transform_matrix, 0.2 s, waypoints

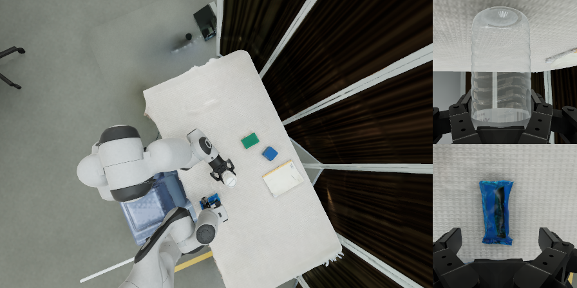R 291 -121 119, 1 -1 -100, 2 -100 1, 85. L 449 -19 93, 25 -91 -32, 97 26 0, 56. Camera 443 136 1147, 2 4 -100, 92 -40 0
right matrix: 1.000 0.017 0.007 0.291 0.017 -1.000 -0.006 -0.121 0.007 0.006 -1.000 0.119; gripper: 0.085
left matrix: -0.081 0.965 0.248 0.449 0.314 0.261 -0.913 -0.019 -0.946 0.004 -0.325 0.093; gripper: 0.056

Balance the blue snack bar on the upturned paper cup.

right matrix: 1.000 0.018 0.005 0.291 0.018 -1.000 -0.004 -0.119 0.005 0.004 -1.000 0.114
left matrix: -0.081 0.966 0.247 0.449 0.314 0.260 -0.913 -0.019 -0.946 0.004 -0.324 0.094; gripper: 0.085
